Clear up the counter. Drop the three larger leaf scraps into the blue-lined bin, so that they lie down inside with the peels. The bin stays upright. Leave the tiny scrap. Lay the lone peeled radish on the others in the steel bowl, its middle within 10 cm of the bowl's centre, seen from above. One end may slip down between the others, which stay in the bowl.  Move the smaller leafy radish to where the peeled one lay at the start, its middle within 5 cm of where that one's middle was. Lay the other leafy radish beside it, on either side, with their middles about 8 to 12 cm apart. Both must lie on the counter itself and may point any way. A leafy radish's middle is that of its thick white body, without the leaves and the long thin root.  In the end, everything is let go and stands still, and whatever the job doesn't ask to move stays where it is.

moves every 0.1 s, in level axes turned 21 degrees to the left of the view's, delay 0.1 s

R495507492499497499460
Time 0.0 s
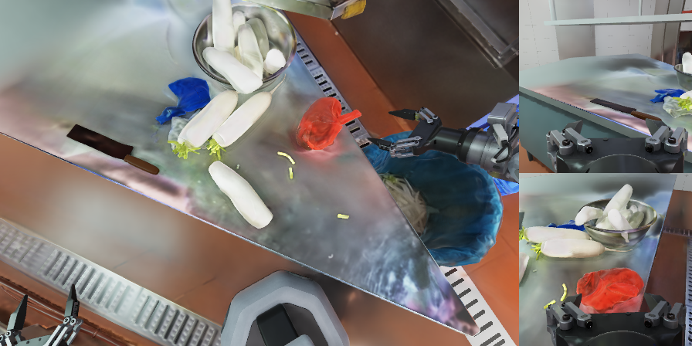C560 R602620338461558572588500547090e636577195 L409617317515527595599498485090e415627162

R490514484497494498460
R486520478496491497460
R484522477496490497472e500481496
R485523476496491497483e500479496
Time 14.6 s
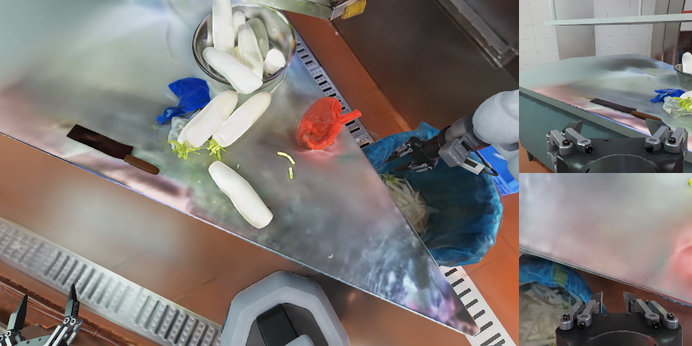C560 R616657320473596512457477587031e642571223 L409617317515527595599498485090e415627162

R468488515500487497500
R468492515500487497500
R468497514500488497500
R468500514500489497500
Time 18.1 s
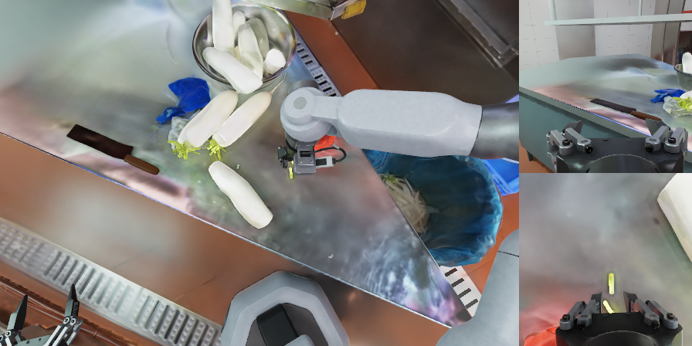C560 R553660342500600499404500529031e614548287 L409617317515527595599498485090e415627162

hold
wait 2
R500502498
R499505496
R499504496
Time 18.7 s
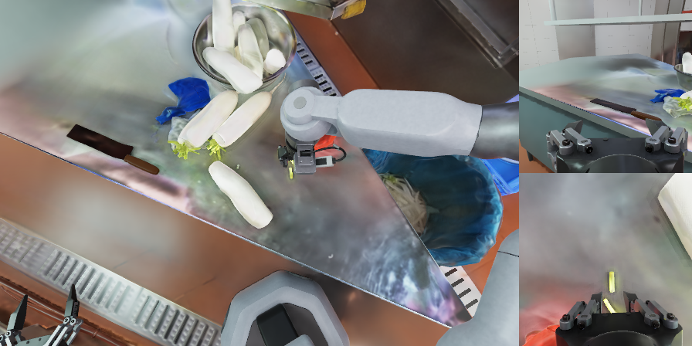C560 R553660342500600500404500529031e614548287 L409617317515527595599498485090e415627162

R499505495
R499506494
R499506494
R499506494
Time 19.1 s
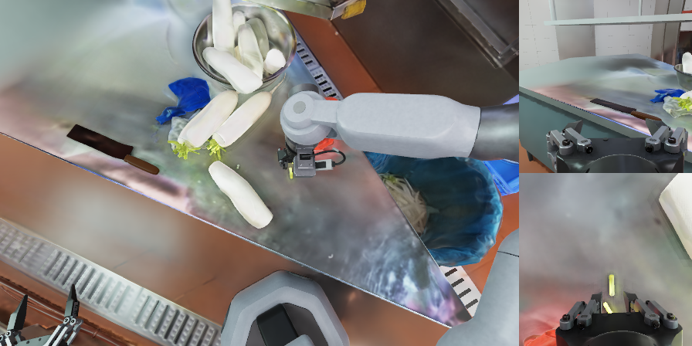C560 R553661341500600500404500529031e614549287 L409617317515527595599498485090e415627162

R499506494e499497500
R499505495e498496500
R499504497
R498506499
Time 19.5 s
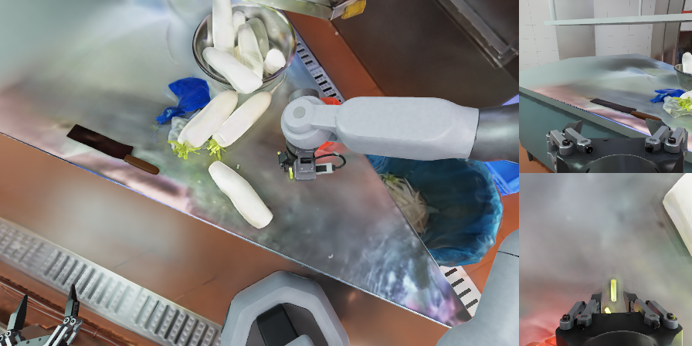C560 R553663340500600500404500530031e614548288 L409617317515527595599498485090e415627162

R499506498
R500507498
R500508499
R500507498
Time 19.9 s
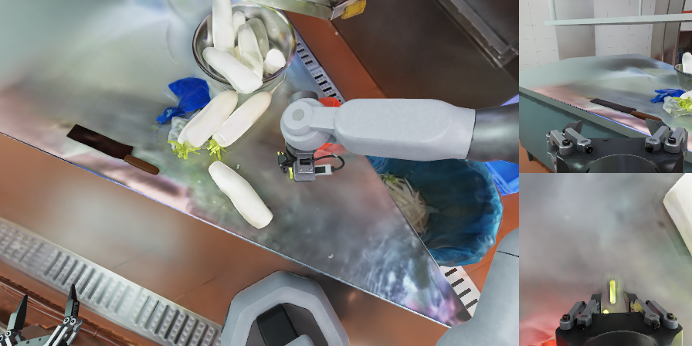C560 R553665340500600500404500529031e613549288 L409617317515527595599498485090e415627162

R500507498
R499507499
R499507499
R500500500
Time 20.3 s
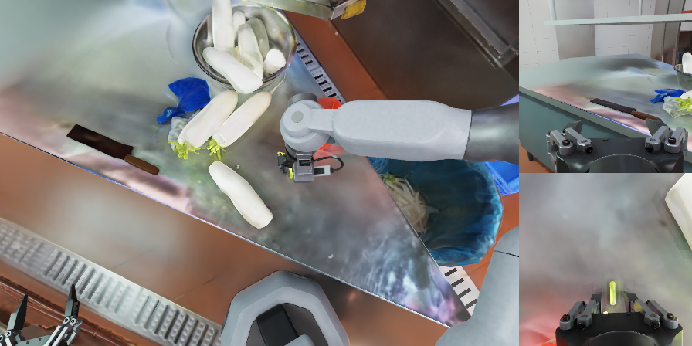C560 R553666340500600501404500529031e613549289 L409617317515527595599498485090e415627162

R500500500
hold
hold
R499500498500500500468
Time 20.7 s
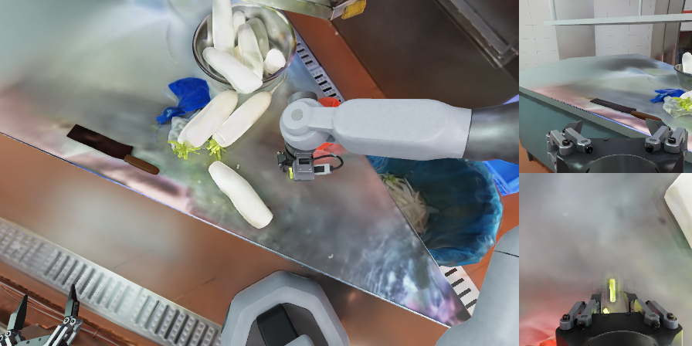C560 R553666341500600500404500530031e613549289 L409617317515527595599498485090e415627162

R499500498500500500468
R499500498500500500480
R500500499500500500494
R500500500500500500494
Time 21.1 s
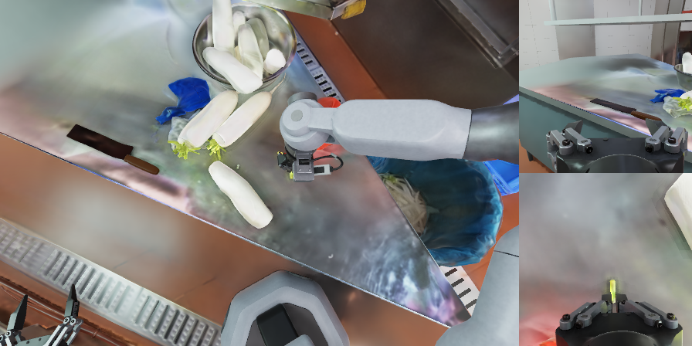C560 R553666341500600500404500529006e614549287 L409617317515527595599498485090e415627162

R500500500500500500495
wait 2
R501488497502502501495
R503476494503503501495
R513475492504504501495
R523482491504505501495
R532491489503506501495
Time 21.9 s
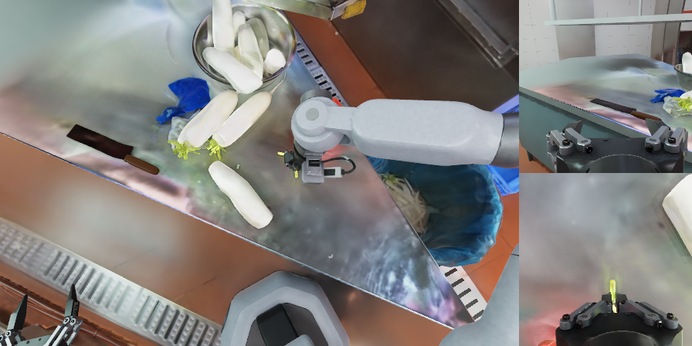C560 R559658337499600505407497535006e621548279 L409617317515527595599498485090e415627162

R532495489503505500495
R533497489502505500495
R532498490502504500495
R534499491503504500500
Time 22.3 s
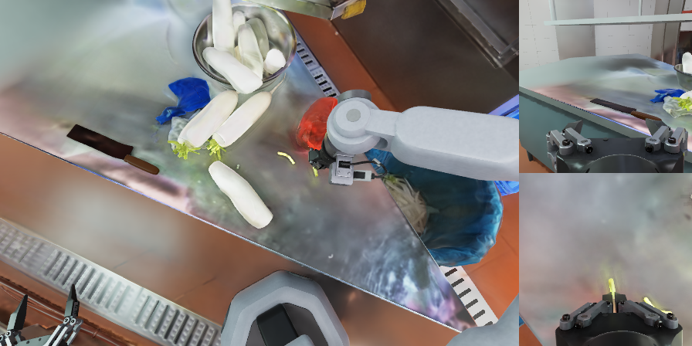C560 R573656333500600509409496542000e631551266 L409617317515527595599498485090e415627162

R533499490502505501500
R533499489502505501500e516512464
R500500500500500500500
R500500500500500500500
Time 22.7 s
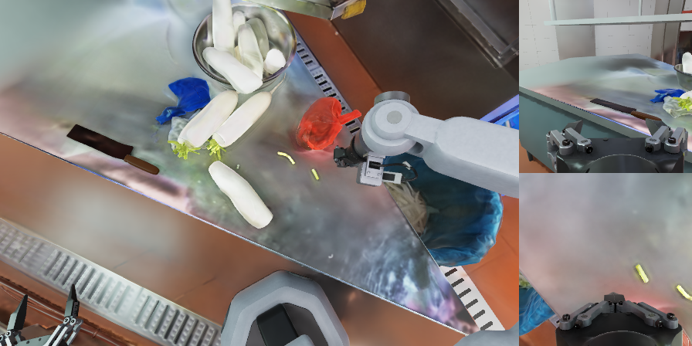C560 R582656330499599510412494547000e637555255 L409617317515527595599498485090e415627162

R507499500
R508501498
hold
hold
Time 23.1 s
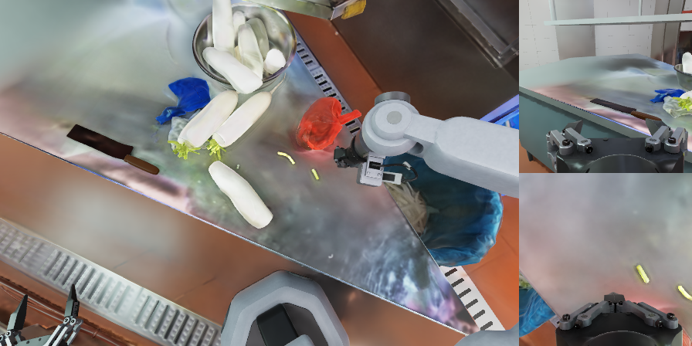C560 R584656330500599511412495547000e636554255 L409617317515527595599498485090e415627162

R496500502501496500532
R493501503501492499532
R488502503501487499525
R485504504502484499507
R484505504502484498500
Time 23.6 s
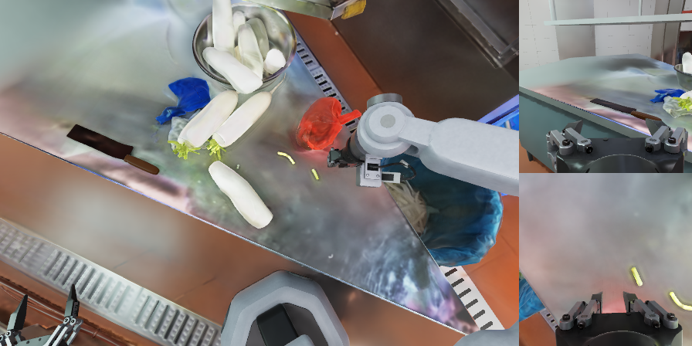C560 R580657332499599513405495532031e635553257 L409617317515527595599498485090e415627162

R484504503501484498500
R489502502501490499500
R491503502501492499500
R490503502501491499500
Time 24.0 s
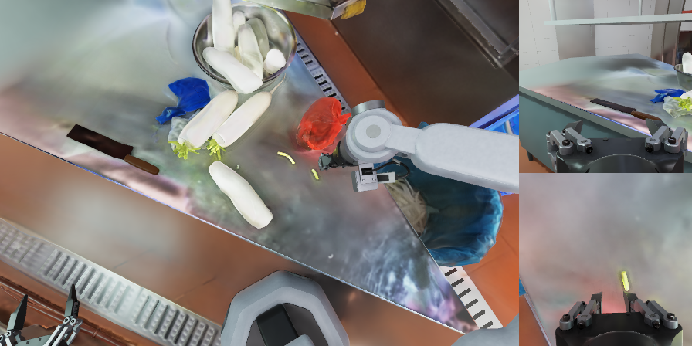C560 R575658333499599515401496515031e633552261 L409617317515527595599498485090e415627162

R491502502501491499500
R493502502501493498500
R492502501501494498500e494493509
R492502501500494499500
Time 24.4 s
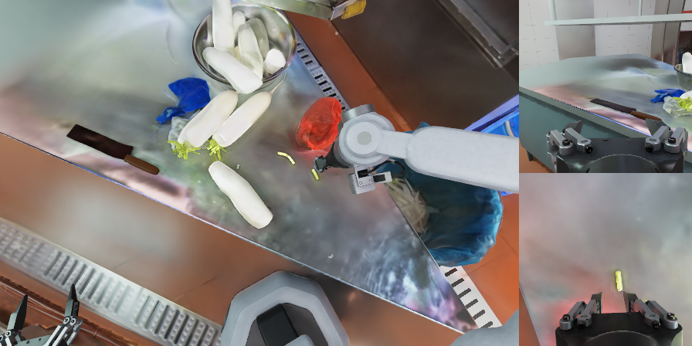C560 R571659334499599517400499504031e632550264 L409617317515527595599498485090e415627162

R496501501500496499500
R497501502501496499500
R495502502501495499500
R496503499500496500500
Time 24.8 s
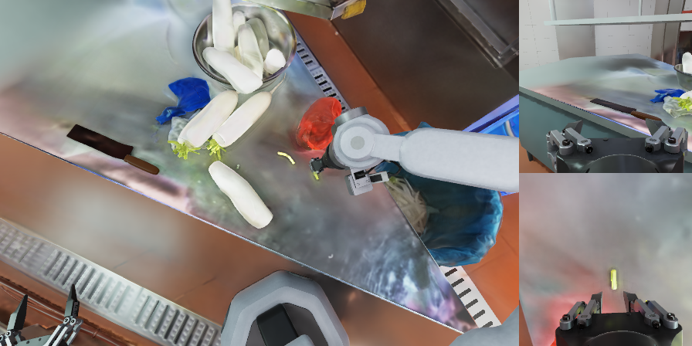C560 R570659335500598518400500498031e631549266 L409617317515527595599498485090e415627162

R498501499
Re498496502
Re498495502
hold
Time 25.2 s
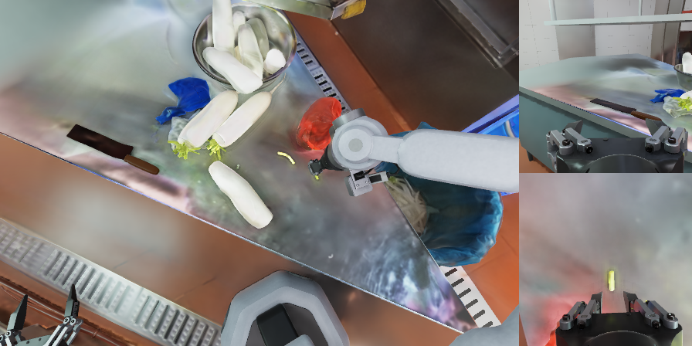C560 R569659335499598517400500496031e630548266 L409617317515527595599498485090e415627162

hold
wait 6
R500502499
R500505497
R501507496
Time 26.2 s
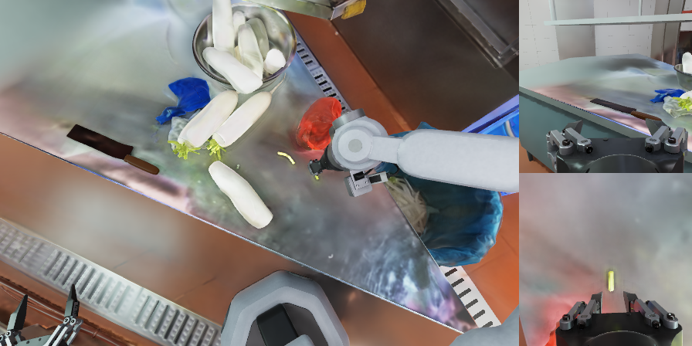C560 R569660335499598518400500496031e630548266 L409617317515527595599498485090e415627162

R501508495
R502507496
R502507496e498496502
R502508497e497495504
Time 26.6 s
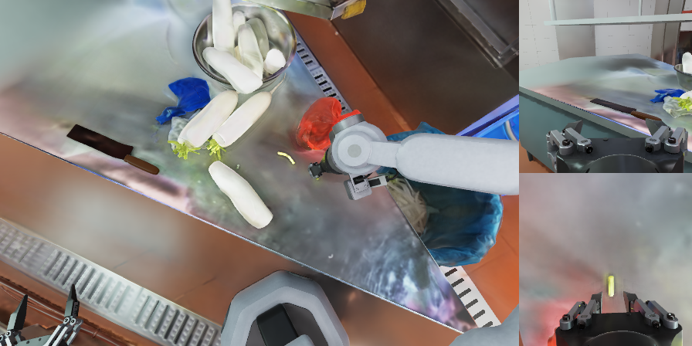C560 R569663333498598517400499496031e630548267 L409617317515527595599498485090e415627162

R501507499
R501505500
R501506500
R502507500
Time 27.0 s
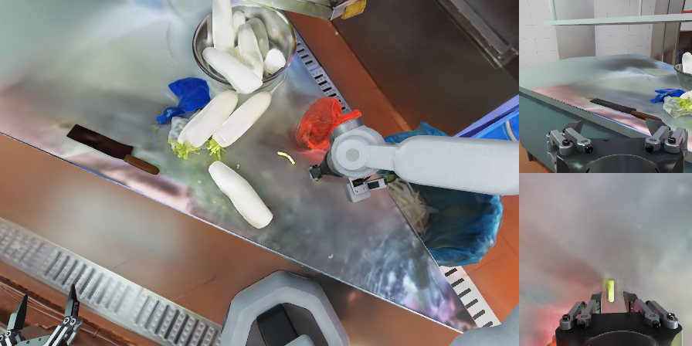C560 R569664333498598518400499496031e629547267 L409617317515527595599498485090e415627162

R502506500
R502506500
R502507501
R502507500e496497506
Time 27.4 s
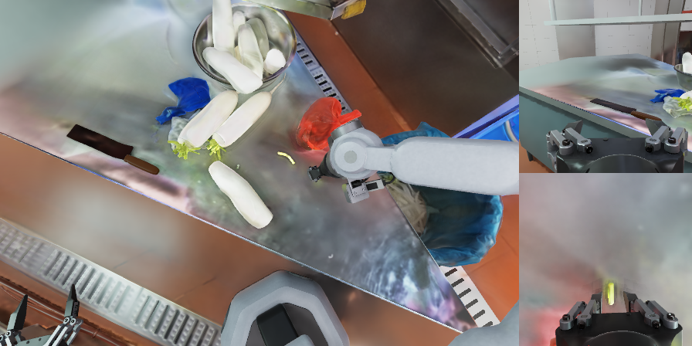C560 R569666333498598518400499496031e629548268 L409617317515527595599498485090e415627162

R500500500
R500500500
hold
R501499502
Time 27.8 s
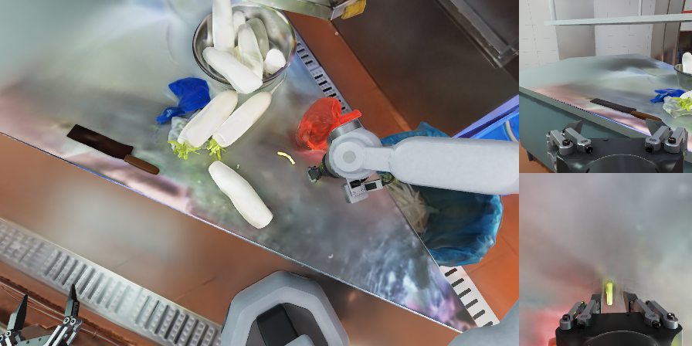C560 R568666333499598517400499496031e629548269 L409617317515527595599498485090e415627162

R501499501501500500469
R501499501501500500469
R501499501500500500480
R501499501500500500493
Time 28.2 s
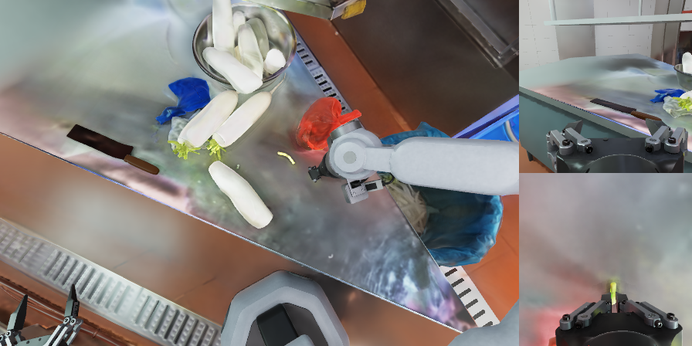C560 R568666333498598518400499496007e629548268 L409617317515527595599498485090e415627162

R501499501500500500494
R501499501500500500494
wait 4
R509490504500499500494
R517480507
R526476506502499498494
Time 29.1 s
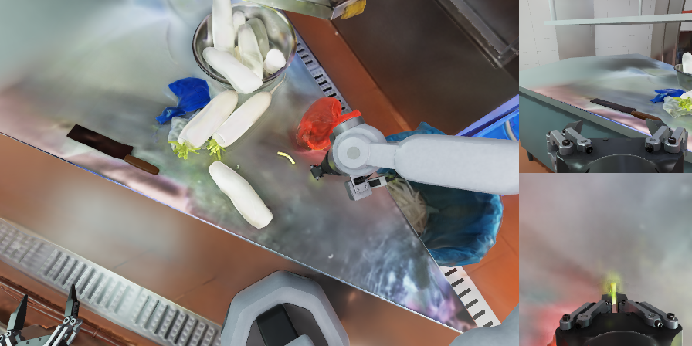C560 R572662334498598517400499494007e631548264 L409617317515527595599498485090e415627162

R529477499502498496494
R527484488502498496494
R525489481502497495494e515512465
R522496474502497495494e515520463
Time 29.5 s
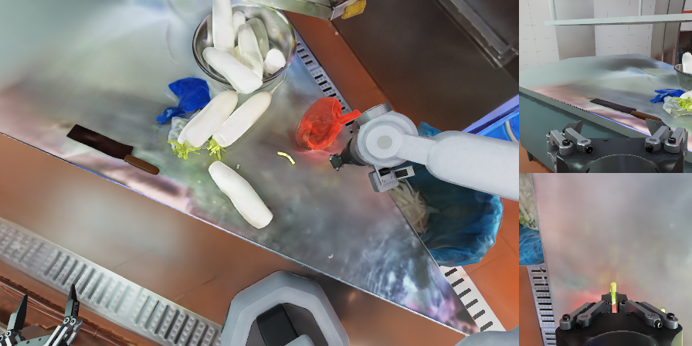C560 R585654331505598520401507492007e637553251 L409617317515527595599498485090e415627162

R521499473503497495494
R518502470502497495494
R516502470502497495494
R523500470502497495494
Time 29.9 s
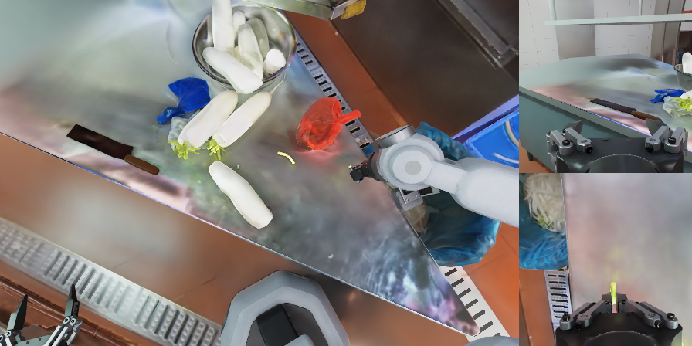C560 R592654322511596524402514488007e639553238 L409617317515527595599498485090e415627162

R532500465502498494494e480412479
R540499465501500495494e473412478
R539498469498501497494
R534496482498502500494
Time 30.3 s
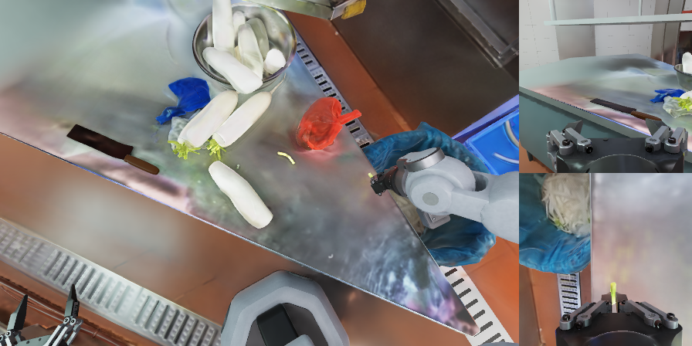C560 R604653311515595526403519486007e632528231 L409617317515527595599498485090e415627162

R535493489498502502494e477461491
R538495495497503503494e477465500
R541499496496504502494
R537510496497503502494
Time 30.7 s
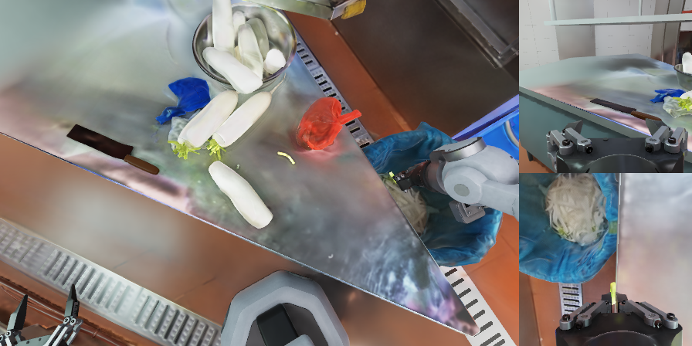C560 R618652308511597522402514489007e626517229 L409617317515527595599498485090e415627162

R533518495498502502494e495495515
R527525493e497498520
R529527490498501500494
R523530490
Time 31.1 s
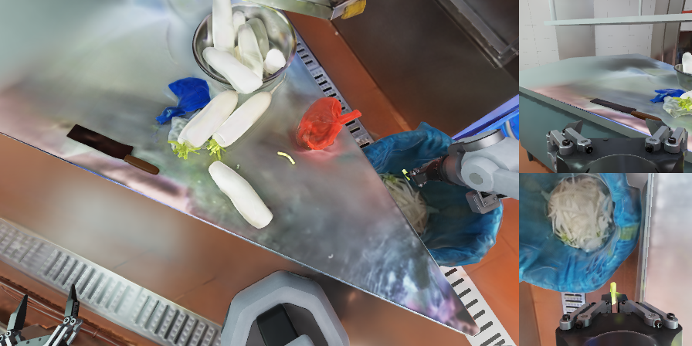C560 R629660307509597520401511490007e626517233 L409617317515527595599498485090e415627162

R522531491
R519532490e508516515
R519532490e508516516
R519532490498501499494
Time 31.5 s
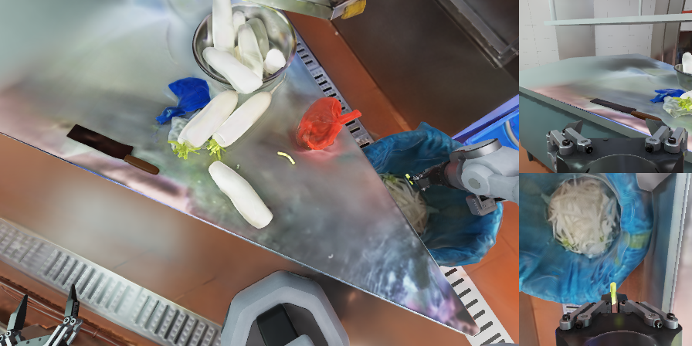C560 R637672304509597521401511490007e630525237 L409617317515527595599498485090e415627162

R517533490
R516532492
R517532491
R517533490499500499494
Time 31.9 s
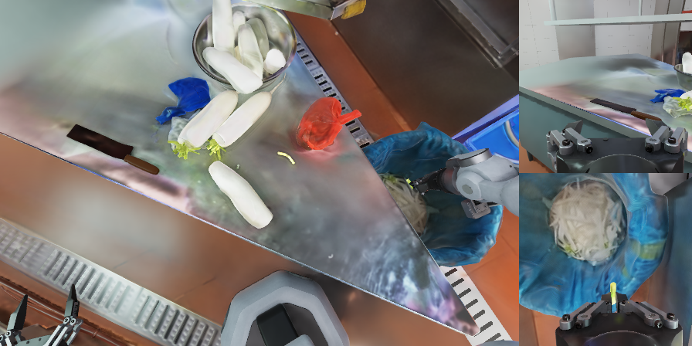C560 R643685301510598519401512491007e634534240 L409617317515527595599498485090e415627162

R516533490
R516533491500499499494e508525506
R516532492e507526505
R516533490
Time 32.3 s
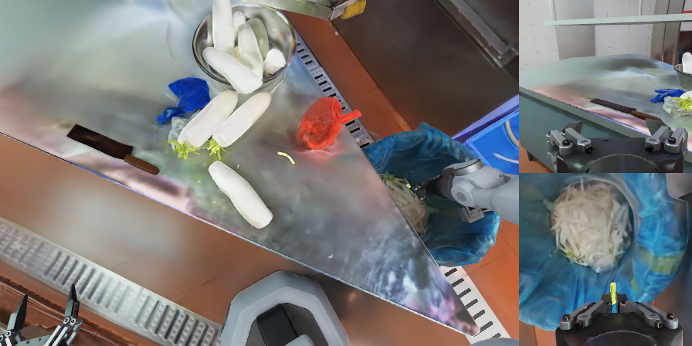C560 R650699298511598519401513489007e638546241 L409617317515527595599498485090e415627162

R515533492500500499494
R516532492
R515532492
R516532492500500499494
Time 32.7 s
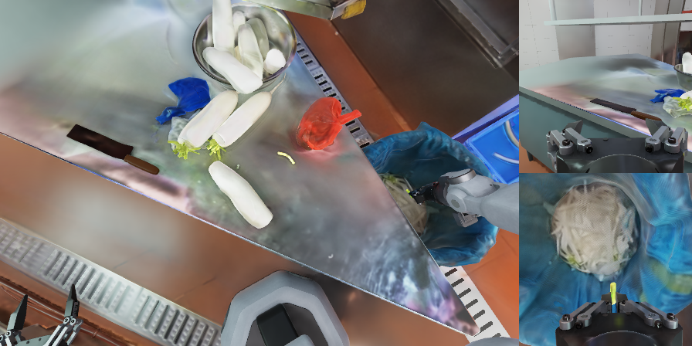C560 R655712295512597519402514489007e641559238 L409617317515527595599498485090e415627162

R516532492
R516532491499500499494
R517532492
R516531494501501499494
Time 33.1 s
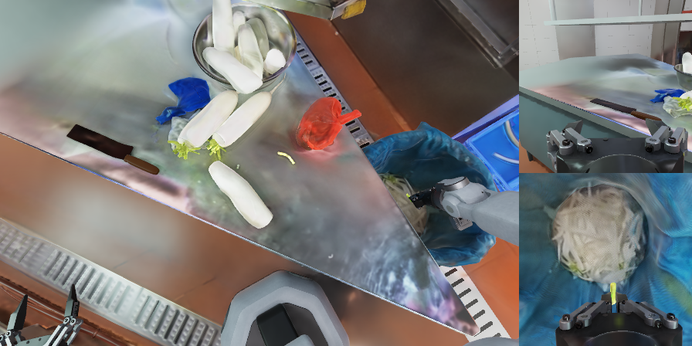C560 R661726292512597519402515488007e642573234 L409617317515527595599498485090e415627162

R516530494
R510518496500500499494
R509516497e497521491
R510518497e496524491
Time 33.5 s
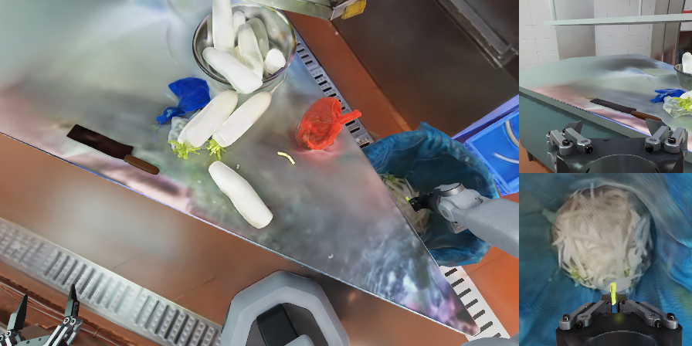C560 R666734291514597520402517488007e641584231 L409617317515527595599498485090e415627162

R507516493
R508511495
R507511498
R505511496500500499494
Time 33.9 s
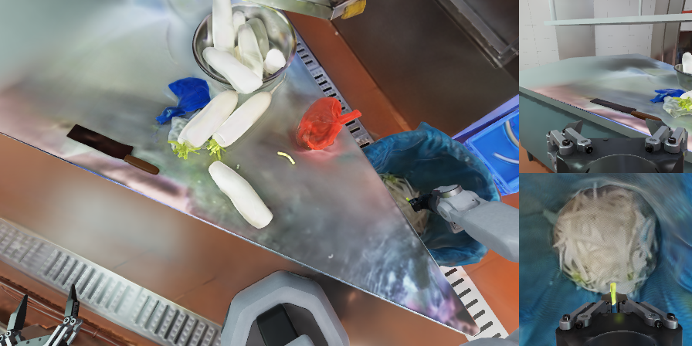C560 R668741289514597519402516489007e639591229 L409617317515527595599498485090e415627162

R504509497
R504507499
R503507498
R502505499
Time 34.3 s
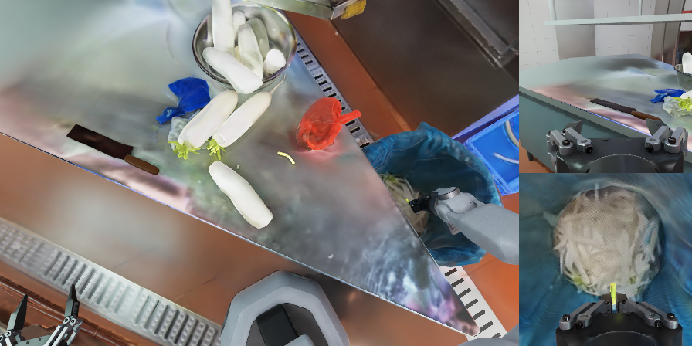C560 R670744288515597519402517489007e638595228 L409617317515527595599498485090e415627162

R502505498
R502506498
R502505498
R501503499500499500526
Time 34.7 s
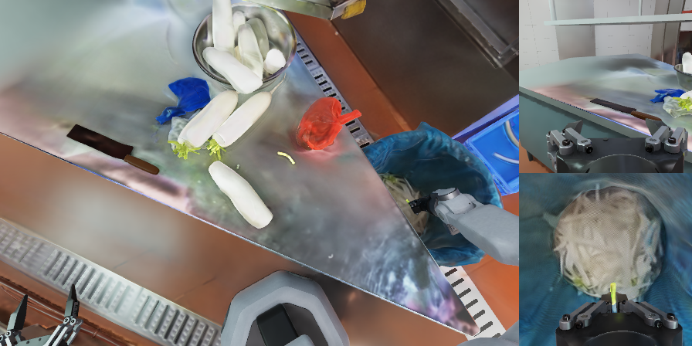C560 R671746287515597519402517489007e638597228 L409617317515527595599498485090e415627162

R500501500500499500526
R499501500500500500520
R499500499500500500505
hold
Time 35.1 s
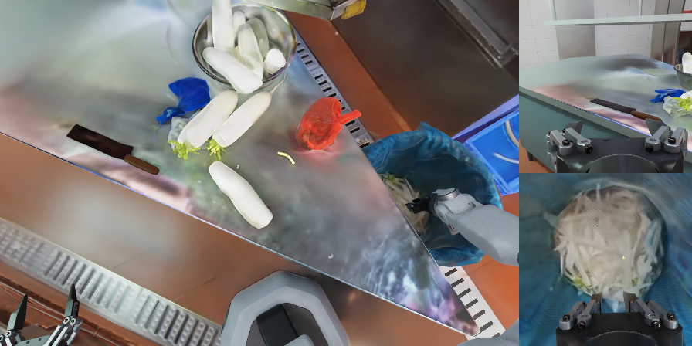C560 R671746288515597519402518488031e637597228 L409617317515527595599498485090e415627162

hold
hold
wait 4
R495488504500499500500
R490476507499498500500
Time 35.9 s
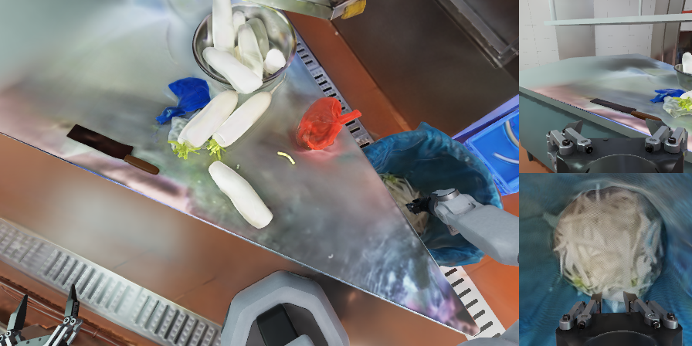C560 R670744287515597519402518488031e638593229 L409617317515527595599498485090e415627162

R483460513499496500500
R476452515499495500500
R473448516499495501500
R472449515499495501500
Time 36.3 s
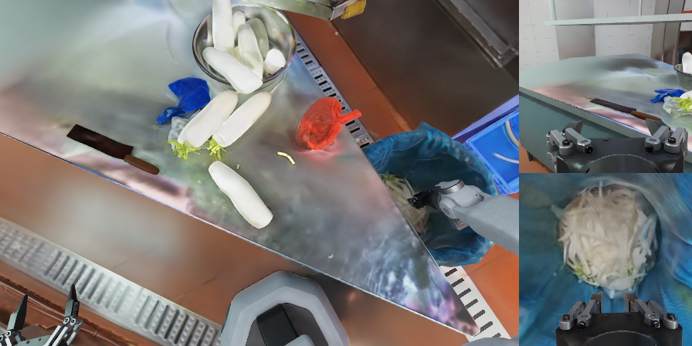C560 R663726293515597519403518483031e641575233 L409617317515527595599498485090e415627162

R474449515499494500500
R473449515499494501500
R474450513498495501500
R475450513498495500500
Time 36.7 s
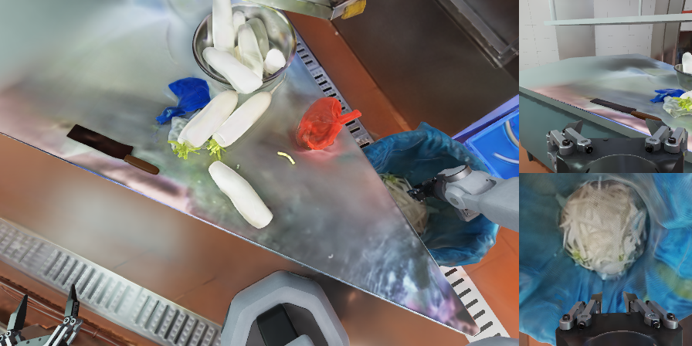C560 R654704299513597518404518476031e639552242 L409617317515527595599498485090e415627162

R473449515499495500500e479444524
R473448515499495500500e475444522
R471450514498494500500
R469451514498495501500
